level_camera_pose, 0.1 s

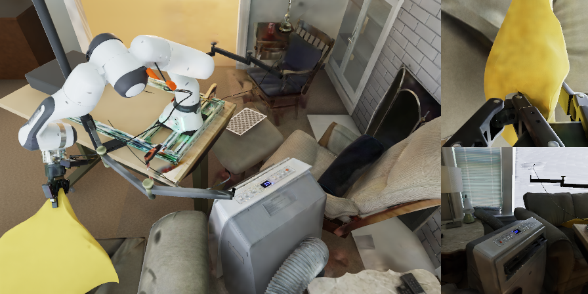R -651 951 608, 9 71 -70, -5 -70 -71, 36. Camera 1298, 0 72 70, 100 0 0
R337738402509571430495430429036

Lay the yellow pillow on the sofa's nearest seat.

R335752401509571430494431428000
